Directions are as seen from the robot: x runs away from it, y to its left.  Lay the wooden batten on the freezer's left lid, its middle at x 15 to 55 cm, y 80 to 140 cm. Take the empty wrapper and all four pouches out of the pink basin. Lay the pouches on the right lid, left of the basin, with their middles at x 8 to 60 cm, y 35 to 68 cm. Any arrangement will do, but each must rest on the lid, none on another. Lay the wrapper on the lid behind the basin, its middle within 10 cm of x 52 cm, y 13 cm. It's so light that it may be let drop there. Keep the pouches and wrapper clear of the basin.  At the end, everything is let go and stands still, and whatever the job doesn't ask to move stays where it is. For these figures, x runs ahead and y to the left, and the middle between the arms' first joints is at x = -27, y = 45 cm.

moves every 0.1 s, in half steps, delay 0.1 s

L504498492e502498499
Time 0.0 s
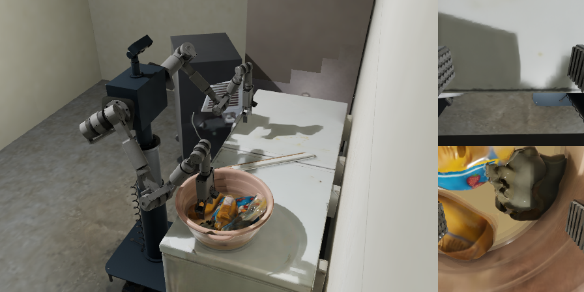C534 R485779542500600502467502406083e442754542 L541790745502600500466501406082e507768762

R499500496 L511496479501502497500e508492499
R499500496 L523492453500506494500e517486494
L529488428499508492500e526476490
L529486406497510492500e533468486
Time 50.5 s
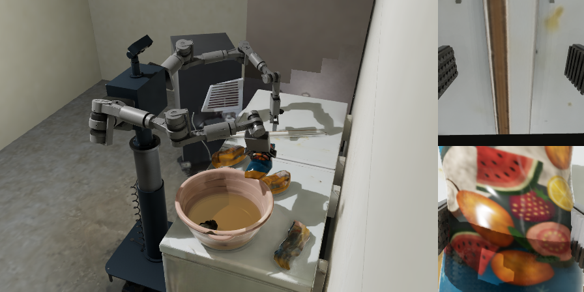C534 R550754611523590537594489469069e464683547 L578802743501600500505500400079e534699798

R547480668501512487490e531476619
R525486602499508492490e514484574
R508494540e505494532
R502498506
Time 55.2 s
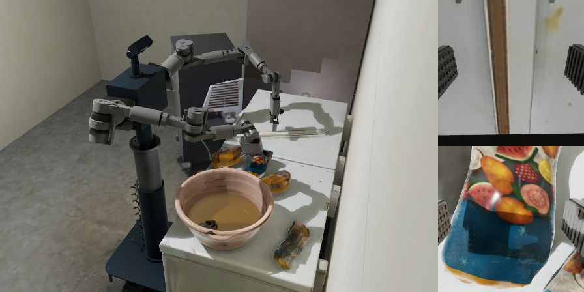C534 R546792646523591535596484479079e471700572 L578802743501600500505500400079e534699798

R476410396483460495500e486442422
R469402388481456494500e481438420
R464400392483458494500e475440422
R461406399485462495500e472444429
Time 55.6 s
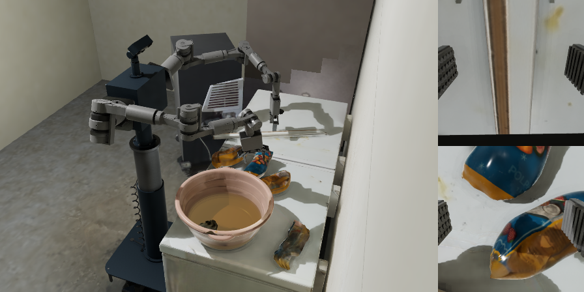C534 R540775626516594529598480510079e469690558 L578802743501600500505500400079e534699798

R463420411486466497500e472452442
R471440432490474497500e478464457
R484464461495486498500e486480473
R496486484e495492491
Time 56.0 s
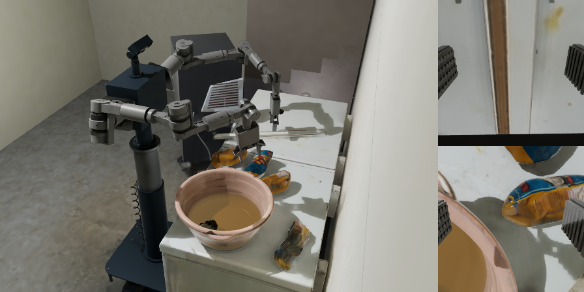C534 R533759609512596524592480534079e464680547 L578802743501600500505500400079e534699798

hold
hold
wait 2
R484522469492496503500e495506487
R443574387474482512500e481524456
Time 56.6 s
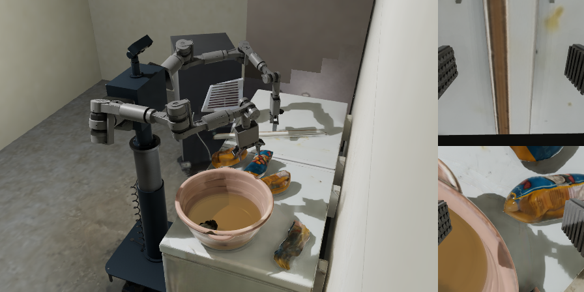C534 R532759607512597523591480536079e462681544 L578802743501600500505500400079e534699798

R388622296458466524500e465542421
R342634245451456535500e447550402
R320614244453456541500e439548403
R336576288463464539500e440536420
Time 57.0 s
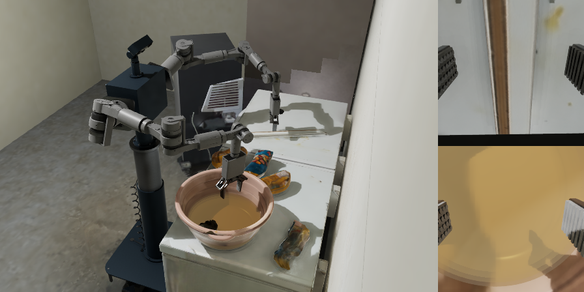C534 R505783563490599491577513562079e455688531 L578802743501600500505500400079e534699798

R389540368478478527500e459522451
R457514452493494509500e482508481
R491504493
hold
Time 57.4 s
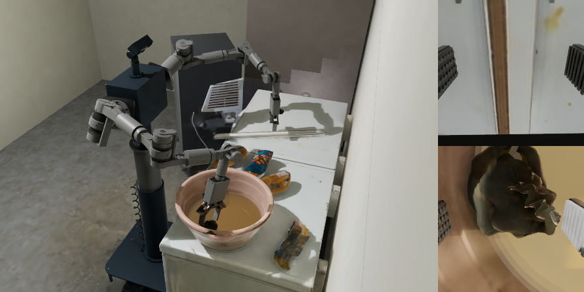C534 R486791539477594475564534569079e448693520 L578802743501600500505500400079e534699798

hold
hold
R499510496498498501500
R496522495
R494526496
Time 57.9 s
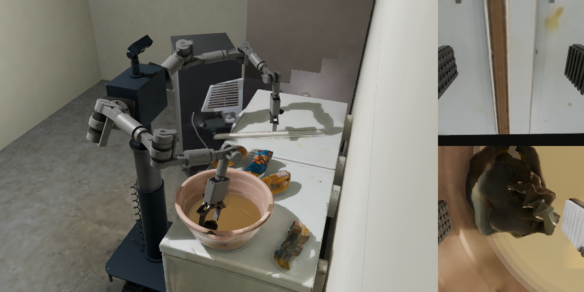C534 R486792538477594475564534569079e448693520 L578802743501600500505500400079e534699798

R493526494
R493526492
R493526492
R493526492
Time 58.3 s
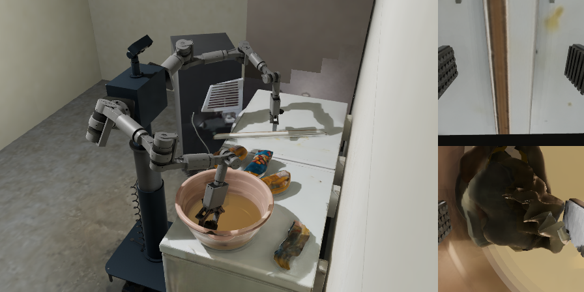C534 R485798537477594474564534569079e447696520 L578802743501600500505500400079e534699798

R493526492
R491526493
R502514506506500498500
R515500518508500493500
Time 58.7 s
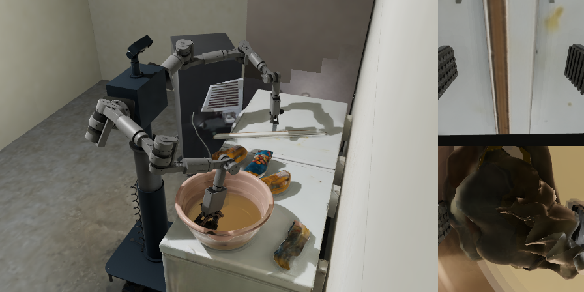C534 R484802536477594475564534569080e446698519 L578802743501600500505500400079e534699798

R520496518509500490500
R514498516508498493500
R514498516508500493500
R520498520510500492500
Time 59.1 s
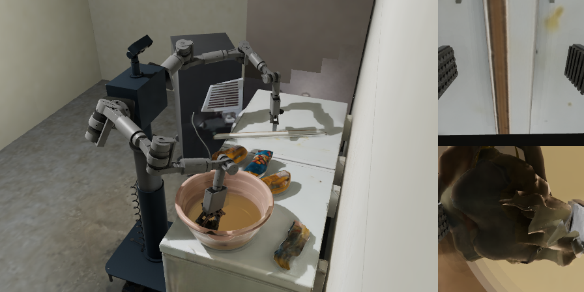C534 R487802539483597481566526571081e444697517 L578802743501600500505500400079e534699798

R520496520510500492500
R515496518508500493500
R514498514506500493500
R514498514506500493500
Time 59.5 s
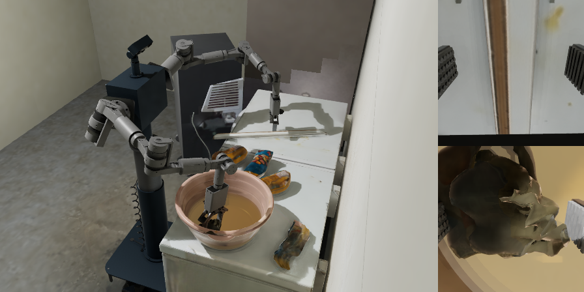C534 R490801542487598486567519572081e443697516 L578802743501600500505500400079e534699798

R514498516506500493500
R514498514506500493500
R511498513506500493500
R510498511505500496500
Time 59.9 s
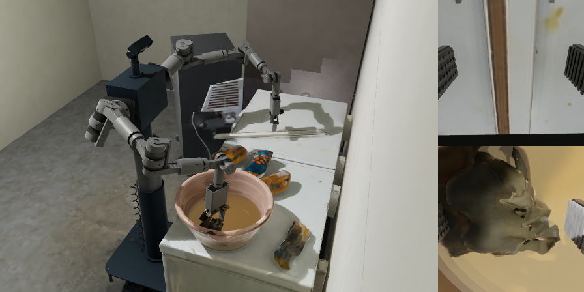C534 R492801545492599490568513573082e442697514 L578802743501600500505500400079e534699798

R503498503
R497498497
R496498495
R496498495
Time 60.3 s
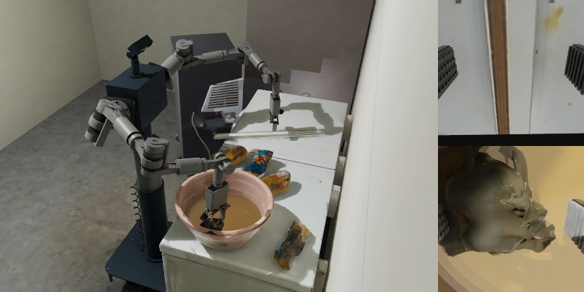C534 R493800546493600493568510573082e441696514 L578802743501600500505500400079e534699798

R495498493
R495498493
R497498497
R497498497
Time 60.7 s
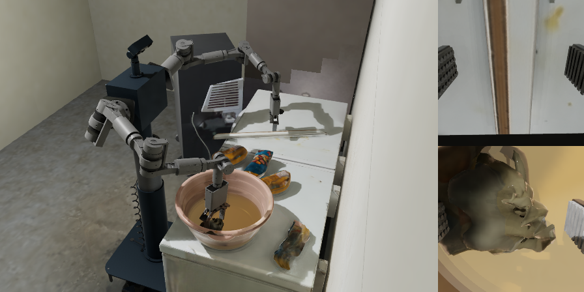C534 R493800545494600493567509573082e440696513 L578802743501600500505500400079e534699798

R496500495
R496500495
R497498497
R497498497
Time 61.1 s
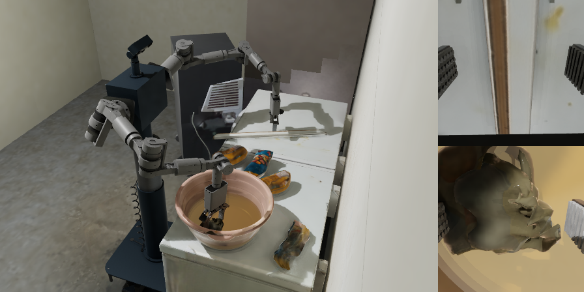C534 R492800544494600493567509573082e439696512 L578802743501600500505500400079e534699798

R497498497
R497500497
R496500495
R496498495
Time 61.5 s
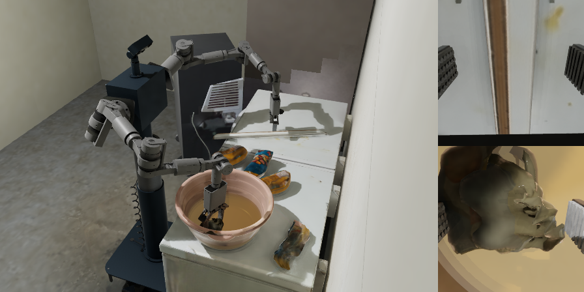C534 R492799544494600493567509573082e438695512 L578802743501600500505500400079e534699798

R497498497
R497498497
R497498497
hold
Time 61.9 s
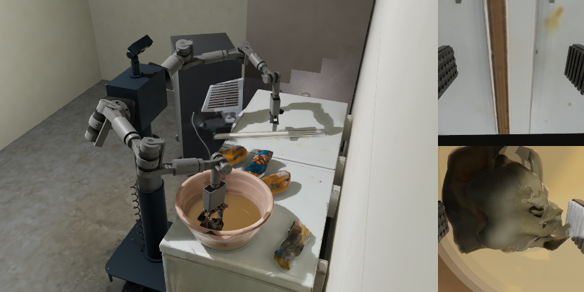C534 R491799543494600493567509573082e438695511 L578802743501600500505500400079e534699798

hold
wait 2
R495500493501508504500
R491498486503516509500
R494510489500510506500
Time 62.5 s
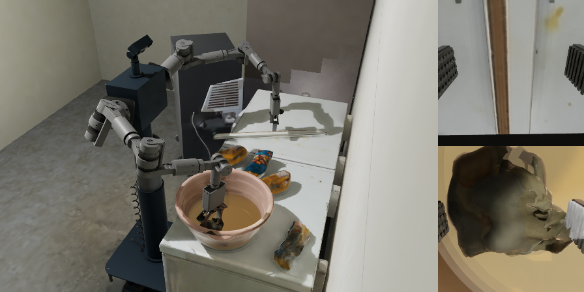C534 R489799542490599495571511570082e438695511 L578802743501600500505500400079e534699798

R499522496
R496524501
R497514499
R497512499
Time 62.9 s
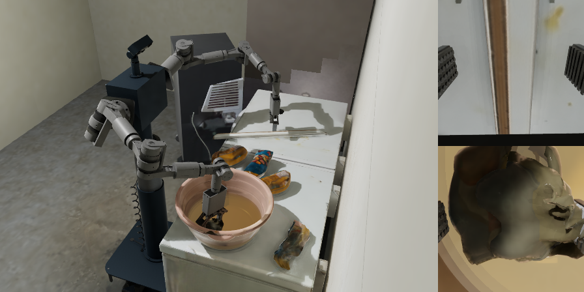C534 R489802541489599495572511569082e438697511 L578802743501600500505500400079e534699798

R498516501
R498516501
R497514499
R497512499
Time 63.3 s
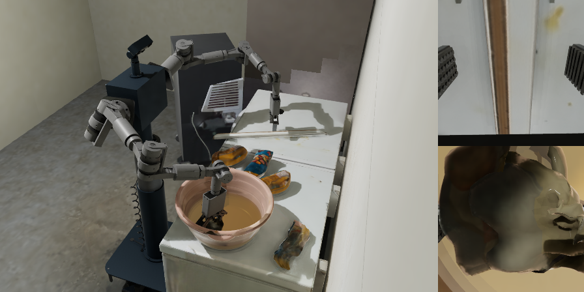C534 R489805541489599495572511569082e438698511 L578802743501600500505500400079e534699798

R500506500500500500460
R500502500500500500460
R500498500500500500460
R495504498500500500460
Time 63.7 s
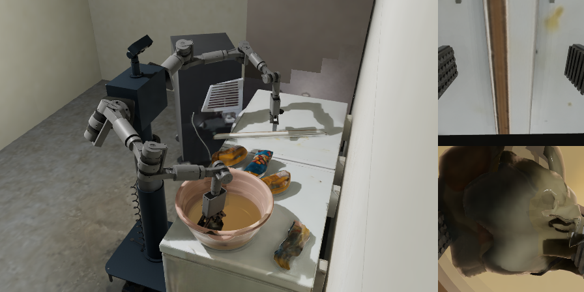C534 R489805541490599495572511569066e438699511 L578802743501600500505500400079e534699798

R500500500500500500460
R500502500500500500460
R497490499
R497478499
R500474500
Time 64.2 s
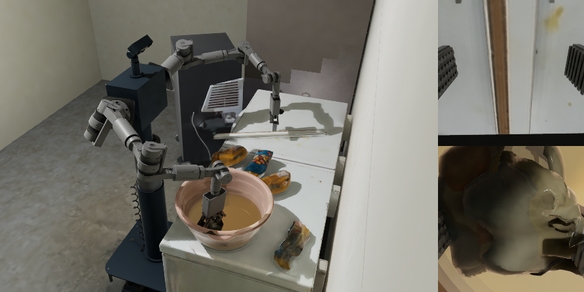C534 R488805541490599495572511569066e438698511 L578802743501600500505500400079e534699798

R502472499
R504482500
R502494499
hold
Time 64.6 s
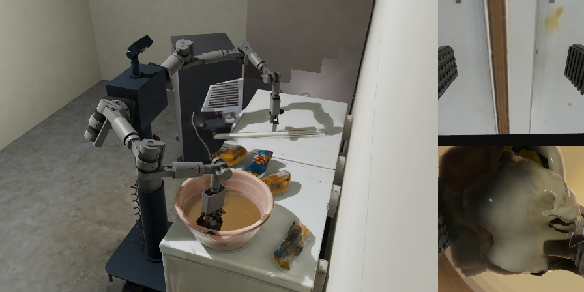C534 R488801541489599494571511569066e437695511 L578802743501600500505500400079e534699798

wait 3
R510462503498504501490e506482504
R524376513499512503490e514440514
R529314521498516501490e514408520
R522344520497512499490e506422517
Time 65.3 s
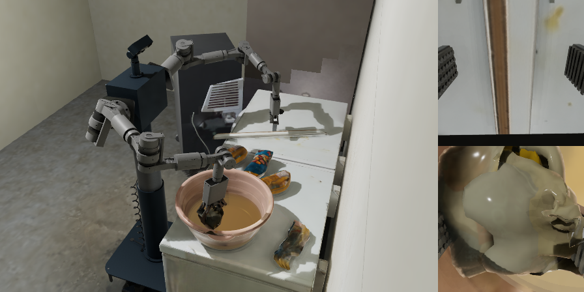C534 R490784543486599494575514565066e439689512 L578802743501600500505500400079e534699798

R512432510e501466508
R505486502
hold
hold
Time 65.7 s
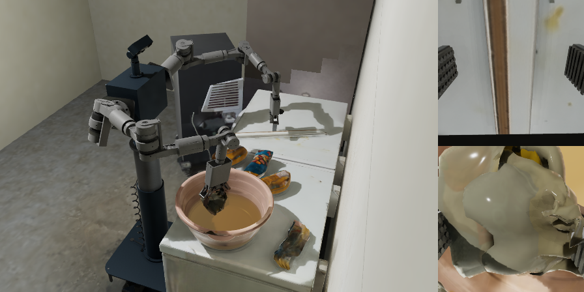C534 R492769544487599494578514562066e440681515 L578802743501600500505500400079e534699798

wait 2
R515496524503500497490e509500507
R550484588507498491490e538500535
R583464668513494484490e571498572
R593446734519492482490e591494607
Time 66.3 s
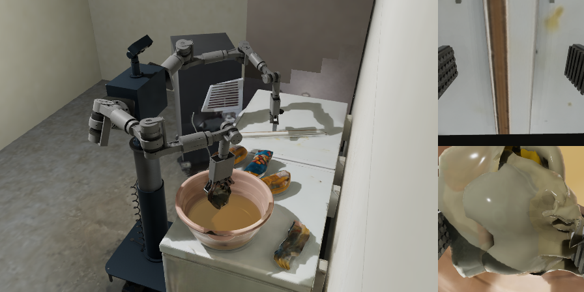C534 R499767557492600498578508561066e445680521 L578802743501600500505500400079e534699798

R576434775522490483490e594488634
R545426784522488485490e581480645
R512432764519490489490e563478641
R488446711515492494490e540482620
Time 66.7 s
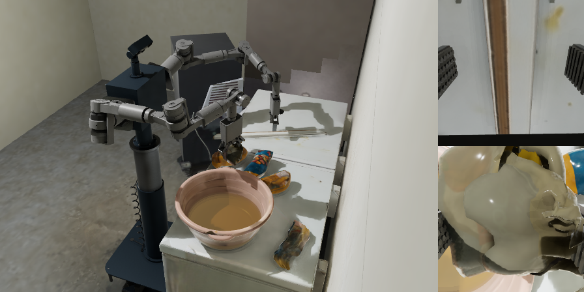C534 R512751621504599515574487566066e463677548 L578802743501600500505500400079e534699798

R485468627509492497490e521488575
R494488547e507494530
R500498506
hold
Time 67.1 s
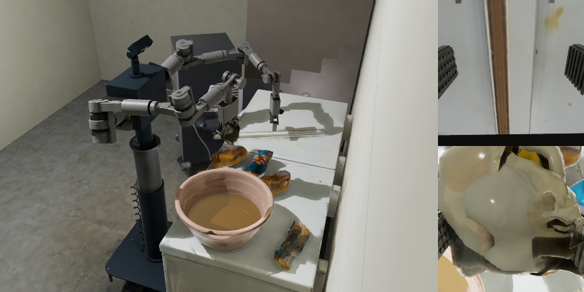C534 R510747637505598519571483568066e467676561 L578802743501600500505500400079e534699798

hold
hold
R502572499491502505490e512532521
R493728492473506514490e530602564
R462830484461502516490e530654593
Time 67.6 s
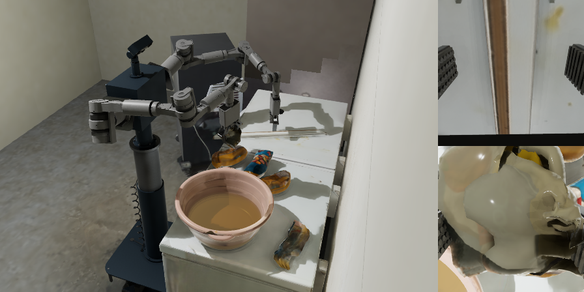C534 R512760636504599514573488567066e469680564 L578802743501600500505500400079e534699798

R460698491476496511490e513596559
R465606498488494507490e503556537
R487560499492498501490e501532521
R489522498
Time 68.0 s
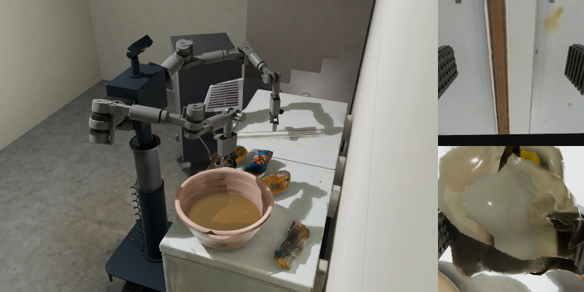C534 R506800634497600497573505568066e472699576 L578802743501600500505500400079e534699798

R501500504
hold
hold
hold
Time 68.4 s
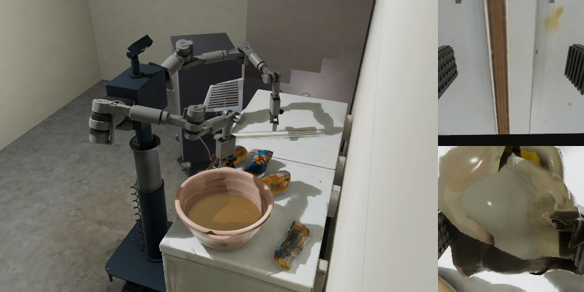C534 R505802634497600496572505569066e472701577 L578802743501600500505500400079e534699798

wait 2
R500512500
R500524500
R498528501501500502490
R498522501
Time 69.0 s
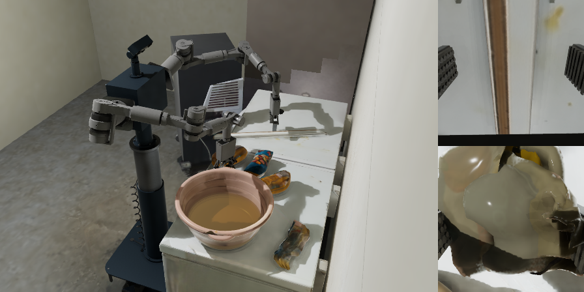C534 R505805633496600496573506568066e472703577 L578802743501600500505500400079e534699798

R498512501503500501516
R500502500502500499516
R500500500500500500514
R500500500500500500507
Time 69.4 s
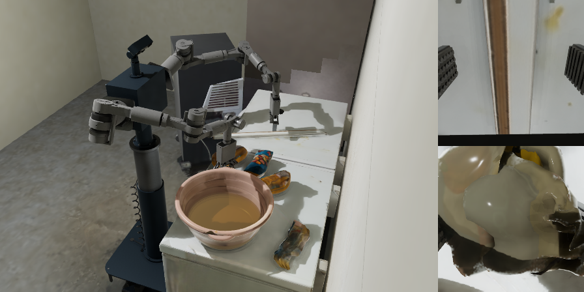C534 R505807634496600497573505568079e472704577 L578802743501600500505500400079e534699798

hold
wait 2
R500488500
R500476500
R501476502
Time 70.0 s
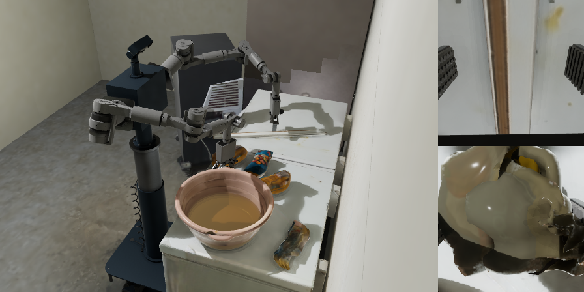C534 R505805634496600497573505569079e472704577 L578802743501600500505500400079e534699798

R503476501
R503472501
R503474501
R503474501
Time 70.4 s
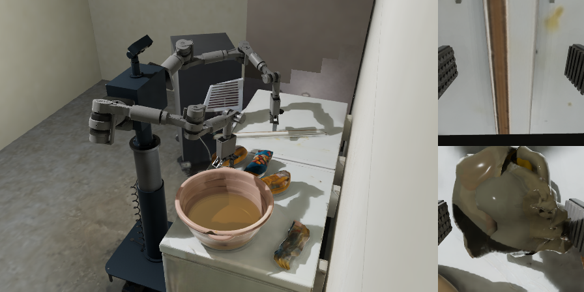C534 R505800634496600497573505569079e472700576 L578802743501600500505500400079e534699798

R503474501
R502476499
R500486500
R502496499
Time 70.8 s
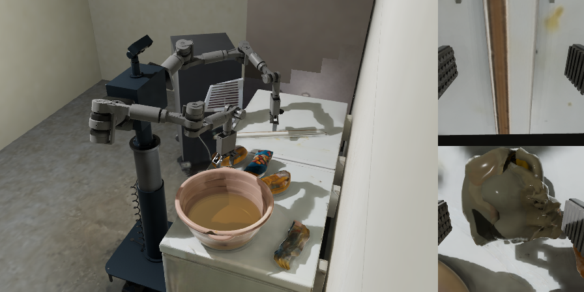C534 R506795635496600497573505569079e472697576 L578802743501600500505500400079e534699798

hold
hold
hold
hold
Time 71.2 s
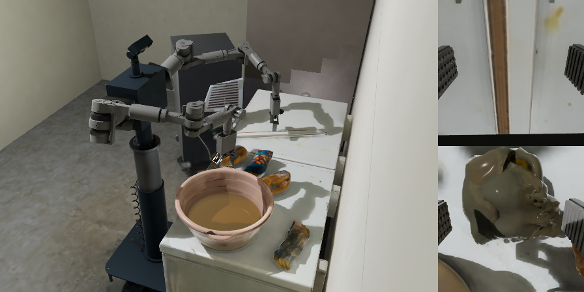C534 R506795635496600497573505569079e472697576 L578802743501600500505500400079e534699798

hold
hold
hold
hold
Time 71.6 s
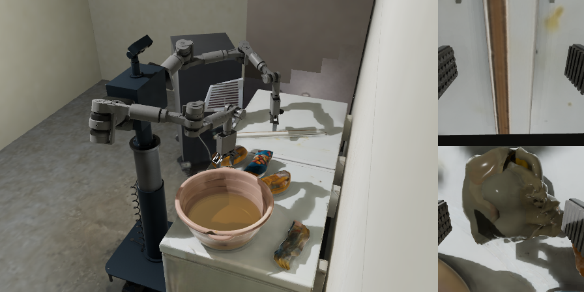C534 R506795635496600497573505569079e472697576 L578802743501600500505500400079e534699798

hold
hold
hold
hold
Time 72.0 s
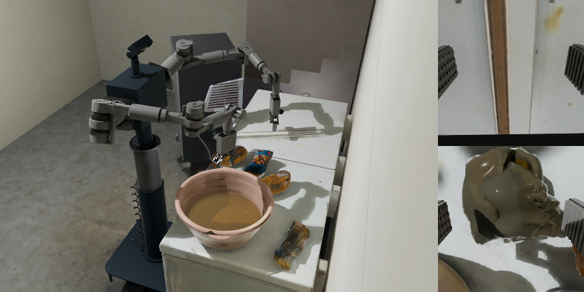C534 R506795635496600497573505569079e472697576 L578802743501600500505500400079e534699798

done
